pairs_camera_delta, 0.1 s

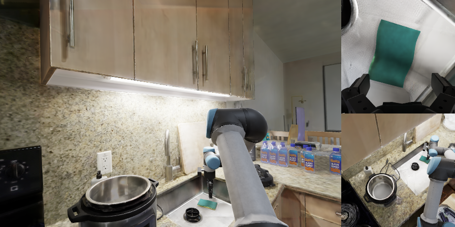R 260 527 1002, 3 100 -1, 19 0 98, 85. Camera 599, -2 -100 0

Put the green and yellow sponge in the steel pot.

position x=-15 y=+17 z=-6 rotation rx=+0.3 ry=+13.0 rz=-0.1 grip=+1
